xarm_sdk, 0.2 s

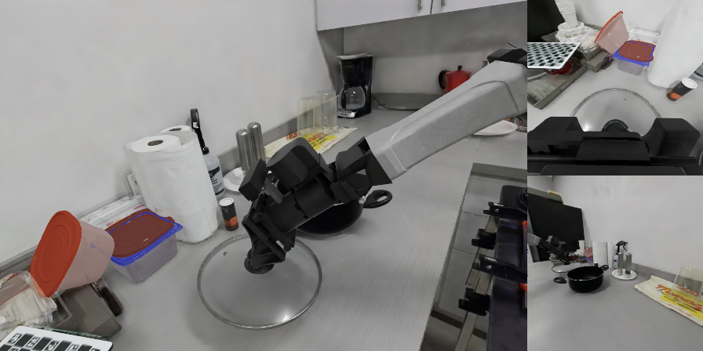R 547 317 113, 71 41 -57, 49 -87 -2, 42. Camera 249 592 483, 61 -65 -44, -77 -63 -13
arm.set_servo_cartesian([546.7, 317.5, 112.9, -178.1, -55.0, 27.9])
arm.set_gripper_position(479)

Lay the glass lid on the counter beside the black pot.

arm.set_servo_cartesian([542.7, 309.6, 63.7, -180.5, -50.7, 29.4])
arm.set_gripper_position(0)
